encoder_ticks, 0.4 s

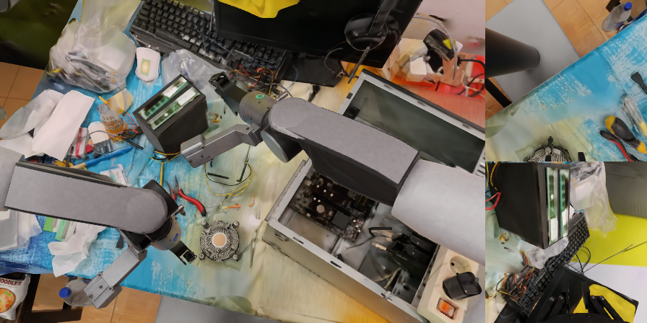R joints 101 27 -114 -94 8 15 17, 547 84 261, 58 59 -57, 31 49 82, 16. L joints -102 40 123 -126 27 -35 -56, 238 100 109, -3 -6 -100, 55 83 -7, 35. Camera 163 -45 883, 35 7 -93, 20 -98 0
3198,2352,751,974,2137,2217,2237,16,893,2506,3442,619,2350,1650,1415,35

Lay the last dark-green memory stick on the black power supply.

done
